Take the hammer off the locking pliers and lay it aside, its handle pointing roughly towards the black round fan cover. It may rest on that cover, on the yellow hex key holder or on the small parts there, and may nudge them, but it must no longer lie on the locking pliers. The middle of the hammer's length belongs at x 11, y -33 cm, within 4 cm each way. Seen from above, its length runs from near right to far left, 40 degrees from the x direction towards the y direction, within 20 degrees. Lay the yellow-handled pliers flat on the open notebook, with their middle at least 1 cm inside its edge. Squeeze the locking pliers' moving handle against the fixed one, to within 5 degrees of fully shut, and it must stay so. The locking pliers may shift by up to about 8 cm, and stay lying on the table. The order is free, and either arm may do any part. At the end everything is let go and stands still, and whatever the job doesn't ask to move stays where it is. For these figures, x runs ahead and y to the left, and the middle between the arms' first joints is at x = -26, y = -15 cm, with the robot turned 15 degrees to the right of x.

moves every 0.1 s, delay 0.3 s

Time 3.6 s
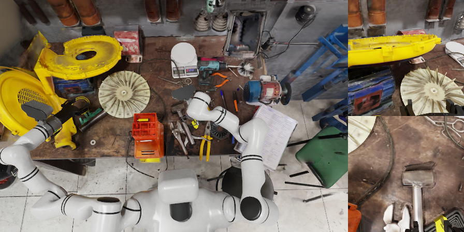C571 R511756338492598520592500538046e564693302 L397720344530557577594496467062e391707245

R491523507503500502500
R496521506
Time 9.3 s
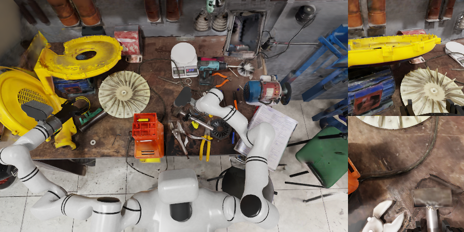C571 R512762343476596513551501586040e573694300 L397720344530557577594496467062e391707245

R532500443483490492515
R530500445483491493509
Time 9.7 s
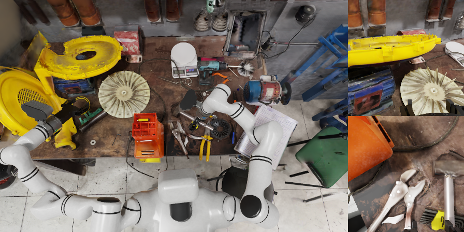C571 R521756327482598494543513590052e576690300 L397720344530557577594496467062e391707245

R508500486496497498500
R502500496
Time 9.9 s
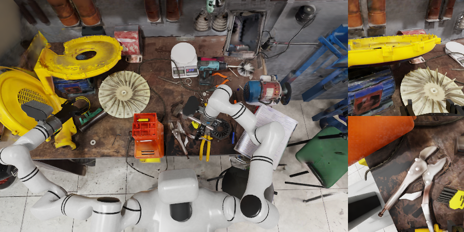C571 R527756314488597480537523590059e577691300 L397720344530557577594496467062e391707245

hold
hold
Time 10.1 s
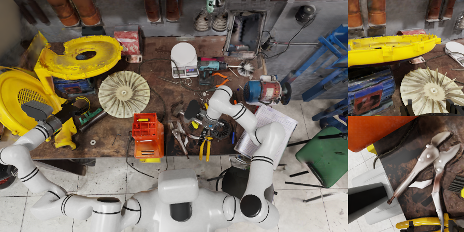C571 R529756310490597476535526590061e578691300 L397720344530557577594496467062e391707245

hold
R494507502500501500500
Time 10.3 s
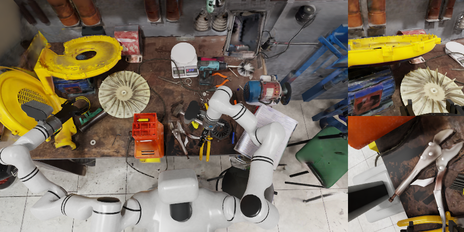C571 R529756310491597476535526590061e578691300 L397720344530557577594496467062e391707245

R487514504500503500500
R487519503
R490521502
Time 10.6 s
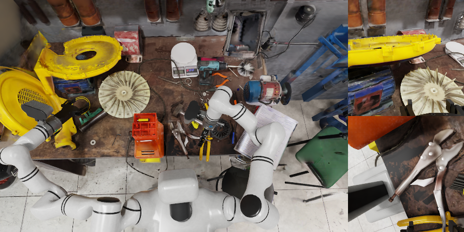C571 R528757310490597476536526590061e577692300 L397720344530557577594496467062e391707245

R494522501500501500500
R497522499500503500500
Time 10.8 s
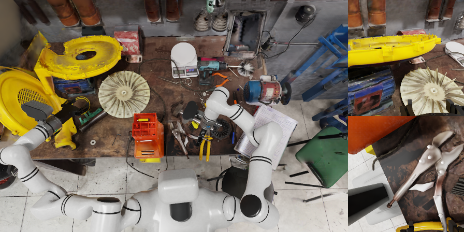C571 R526761311490597476537526589061e576694300 L397720344530557577594496467062e391707245

R495514495500508500500
R492505491500512500500
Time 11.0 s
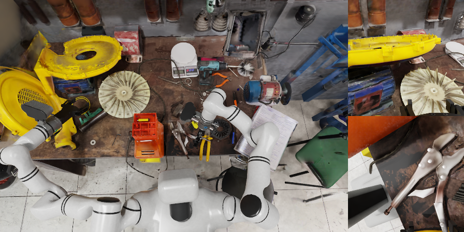C571 R524765312490597477538526589061e575696299 L397720344530557577594496467062e391707245

R490501491500512500500
R490501491500513500500
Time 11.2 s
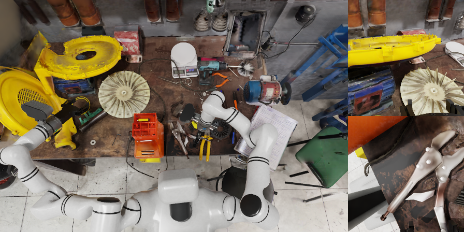C571 R524769311489597477543526586061e575698299 L397720344530557577594496467062e391707245

R489501491501513501500
R489500491501513501500
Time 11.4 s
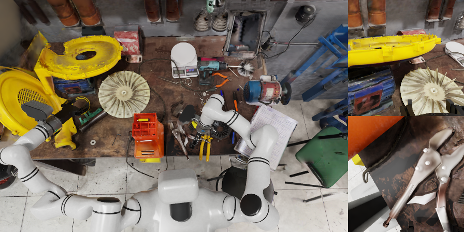C571 R522769309487597478552525582061e576700298 L397720344530557577594496467062e391707245

R490500492500513501500
R490500492500513501500
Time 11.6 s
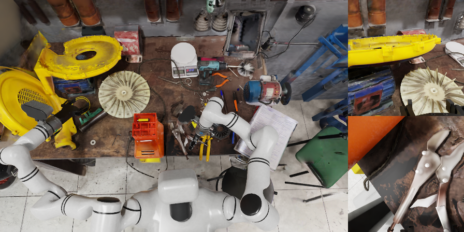C571 R520769307485597480560525576061e577701297 L397720344530557577594496467062e391707245

R490500493500513500500
R489500493500513500500
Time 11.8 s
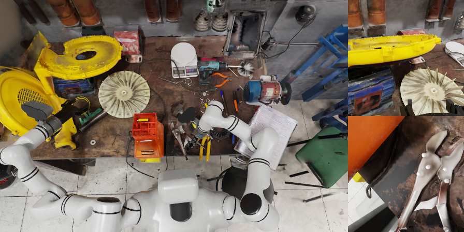C571 R518769306483597482566525571061e577702296 L397720344530557577594496467062e391707245

R489500494500513501500
R489500493500513501500
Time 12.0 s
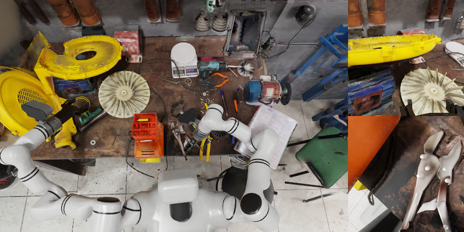C571 R516769304481597484575525562061e578704296 L397720344530557577594496467062e391707245

R489500494500513500500
R489500494501512500500
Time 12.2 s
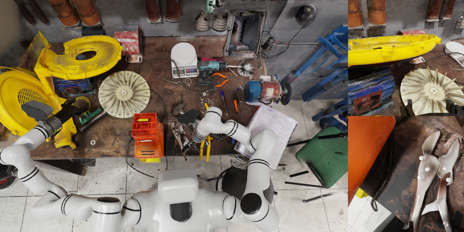C571 R514769302479597486581525554061e577705295 L397720344530557577594496467062e391707245

R489500495501513500500
R489500495500513501500
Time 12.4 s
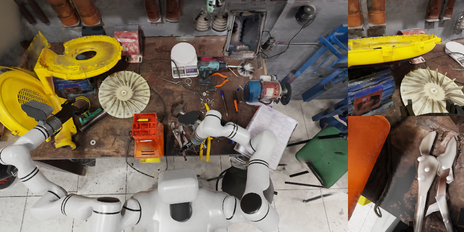C571 R512769302478597487585525547061e577706295 L397720344530557577594496467062e391707245

R491500496500511501500
R493500496500509500500
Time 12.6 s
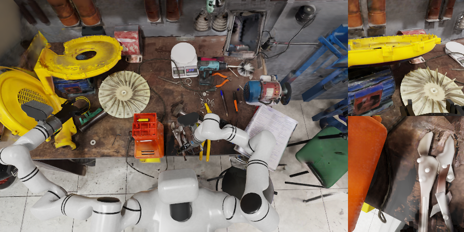C571 R509769300477597491590525535061e576708294 L397720344530557577594496467062e391707245

R496500497500504500500
R498500499
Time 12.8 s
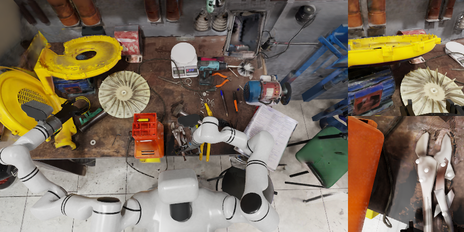C571 R507769300475597493593526527061e575709294 L397720344530557577594496467062e391707245

hold
hold
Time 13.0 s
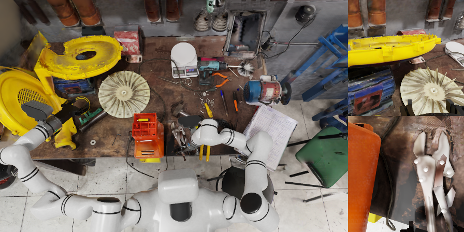C571 R507769299475597493594526523061e575709294 L397720344530557577594496467062e391707245

R501501502502499496500
R502503504503498493500
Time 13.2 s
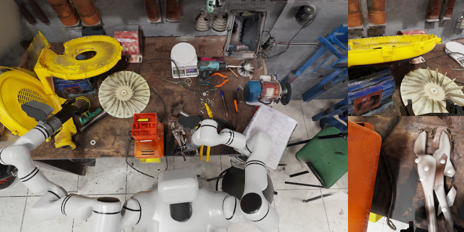C571 R507769299475597493594526523061e574709294 L397720344530557577594496467062e391707245

R503504506504497488500
R504505507505496484500
R502503506505495487500
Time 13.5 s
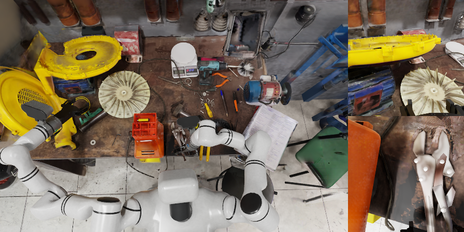C571 R507770299480598495595521525061e571708295 L397720344530557577594496467062e391707245

R501502504504497491500
R501501503502499495460
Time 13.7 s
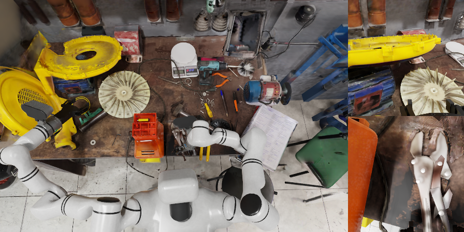C571 R509771301492600497596508528061e565705297 L397720344530557577594496467062e391707245

R499500501501499499460
R500500501500500500460
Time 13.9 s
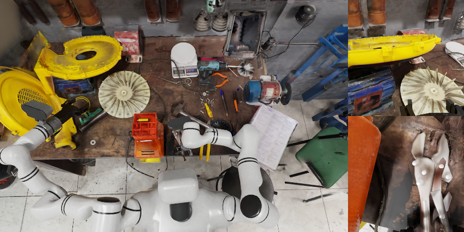C571 R509772301497600499595503530061e561704298 L397720344530557577594496467062e391707245

R500500501500500500468
R500500501500500500468
